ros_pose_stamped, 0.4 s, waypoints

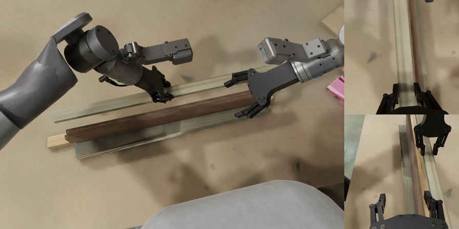R 349 -138 214, -2 80 -60, 100 3 1, 72. L 425 4 163, 1 -53 -85, -100 -3 0, 29. Camera 119 55 777, 36 -7 -93, -20 -98 0
right_pose: {position: {x: 0.3489, y: -0.1383, z: 0.2142}, orientation: {x: -0.622, y: -0.644, z: -0.314, w: 0.315}}
right_gripper: {position: 0.0715}
left_pose: {position: {x: 0.4252, y: 0.0039, z: 0.1629}, orientation: {x: 0.690, y: -0.668, z: 0.197, w: 0.194}}
left_gripper: {position: 0.0290}

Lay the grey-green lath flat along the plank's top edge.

right_pose: {position: {x: 0.3491, y: -0.1385, z: 0.2145}, orientation: {x: -0.623, y: -0.642, z: -0.315, w: 0.316}}
right_gripper: {position: 0.0718}
left_pose: {position: {x: 0.4222, y: 0.0029, z: 0.1659}, orientation: {x: 0.693, y: -0.665, z: 0.201, w: 0.192}}
left_gripper: {position: 0.0000}
